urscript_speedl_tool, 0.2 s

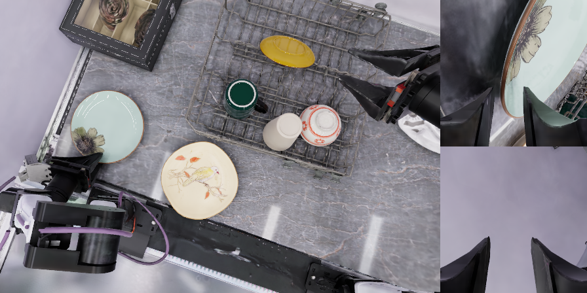R 196 448 169, -60 44 67, -13 78 -62, 39. L -329 853 64, 13 68 72, 21 -73 66, 26. Camera 878, 0 99 12, 100 0 0

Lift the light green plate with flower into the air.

speedl(in_tool([0.004, 0.003, 0.002, 0.00, -0.02, 0.01]), a=5) # right
rq_move(136) # right
speedl(in_tool([-0.012, 0.017, 0.017, -0.01, -0.06, 0.02]), a=5) # left
rq_move(177) # left
